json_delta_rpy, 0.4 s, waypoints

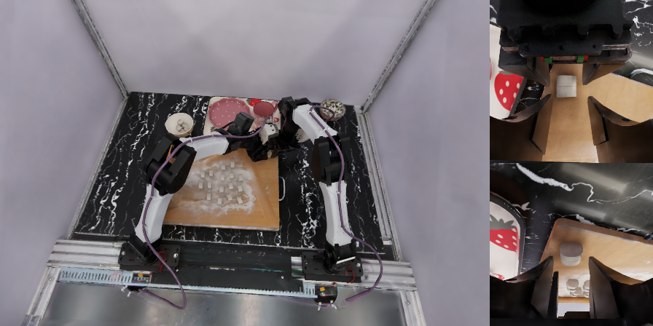R 424 -107 49, -6 14 -99, -94 -34 1, 44. L 407 -75 64, 24 -78 -58, -95 -31 3, 45. Camera -162 1 934, 51 0 -86, 4 -100 2

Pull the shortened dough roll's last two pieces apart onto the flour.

{"right": {"position": {"x": 0.0, "y": 0.9, "z": -14.9}, "rotation": {"roll": -0.3, "pitch": 0.6, "yaw": -0.4}, "grip": 0.51}, "left": {"position": {"x": 5.4, "y": -4.7, "z": -22.2}, "rotation": {"roll": -0.4, "pitch": -1.6, "yaw": 1.0}}}
